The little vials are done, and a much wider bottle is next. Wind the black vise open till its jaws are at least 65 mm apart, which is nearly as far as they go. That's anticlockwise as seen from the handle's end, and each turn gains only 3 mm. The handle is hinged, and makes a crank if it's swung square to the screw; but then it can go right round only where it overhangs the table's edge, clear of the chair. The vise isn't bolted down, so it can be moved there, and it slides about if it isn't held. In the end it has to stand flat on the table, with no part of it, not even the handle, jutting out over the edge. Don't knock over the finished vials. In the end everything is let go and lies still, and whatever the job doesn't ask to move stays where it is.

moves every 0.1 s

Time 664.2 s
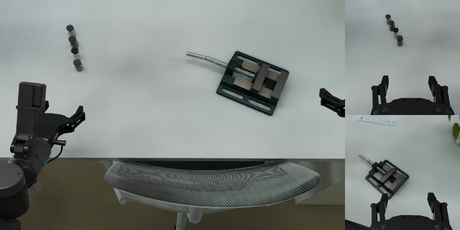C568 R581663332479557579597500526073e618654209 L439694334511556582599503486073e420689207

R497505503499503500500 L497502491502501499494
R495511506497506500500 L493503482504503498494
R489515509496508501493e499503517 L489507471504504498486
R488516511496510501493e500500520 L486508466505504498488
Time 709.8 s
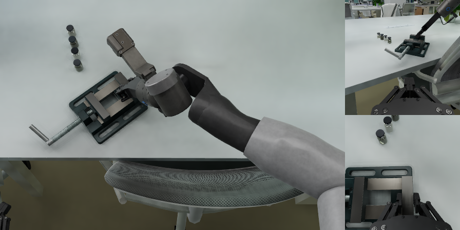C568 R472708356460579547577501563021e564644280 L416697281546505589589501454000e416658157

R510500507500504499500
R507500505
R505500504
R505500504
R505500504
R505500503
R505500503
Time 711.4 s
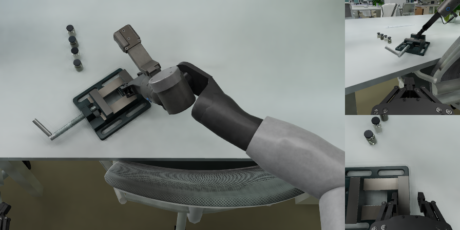C568 R475708358463579549580499561037e564644280 L416697281546505589589501454000e416658157

R495500497
R497500498
R498499498
R499491498
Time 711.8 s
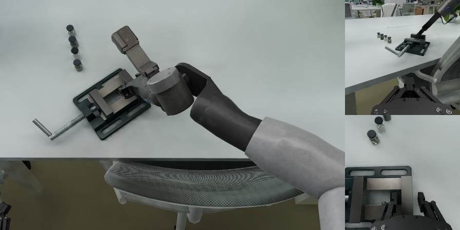C568 R474708357463579549579500561037e564644280 L416697281546505589589501454000e416658157

R501483497
R504472497500500500506
R506465495500500500506
R507464494501500501508
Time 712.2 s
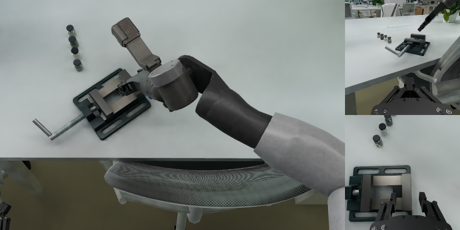C568 R476697355463579548579500561043e568642280 L416697281546505589589501454000e416658157

R506468492501500501506
R506476492501500500506
R504480494
R503489497
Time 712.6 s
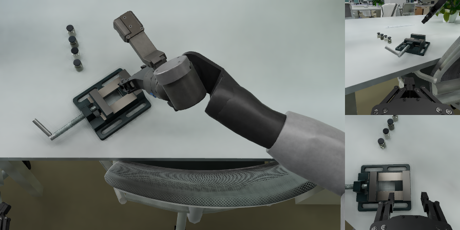C568 R478689352463579549579500561049e572640280 L416697281546505589589501454000e416658157

R501495500
hold
hold
hold
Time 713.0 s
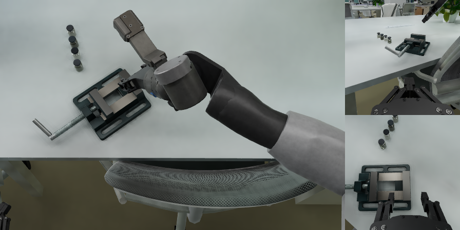C568 R478688352462579549579500561049e572640280 L416697281546505589589501454000e416658157

hold
hold
hold
hold
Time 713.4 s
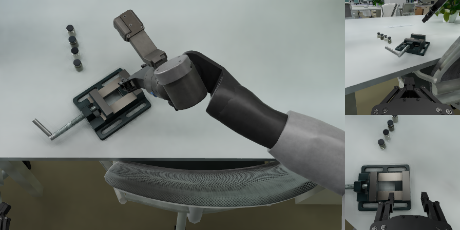C568 R478688352463579549579500561049e572639280 L416697281546505589589501454000e416658157

hold
hold
hold
hold
